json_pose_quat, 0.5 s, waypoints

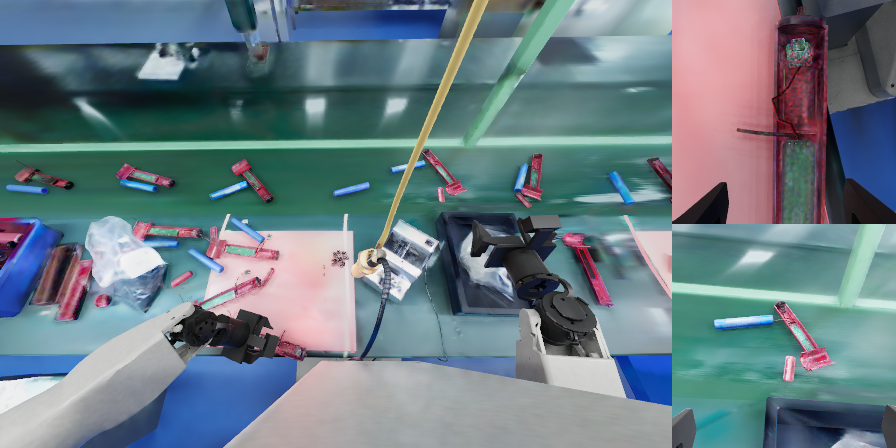R 399 -292 292, 95 -4 -30, 0 -99 11, 89. L 175 244 78, -10 -41 -91, -97 26 -1, 55. Base. Head 0 62. Camera 160 59 748, 46 1 -89, 1 -100 0
{"right": {"position": [0.399, -0.292, 0.292], "rotation": [0.047, 0.804, 0.032, 0.591], "gripper": 0.089}, "left": {"position": [0.175, 0.244, 0.078], "rotation": [0.166, 0.595, -0.775, 0.135], "gripper": 0.055}, "base": [0.000, 0.000, 0.000], "head": [0.000, 1.084]}

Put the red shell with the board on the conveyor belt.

{"left": {"position": [0.168, 0.249, 0.076], "rotation": [0.174, 0.592, -0.776, 0.131], "gripper": 0.056}, "head": [0.000, 1.085]}
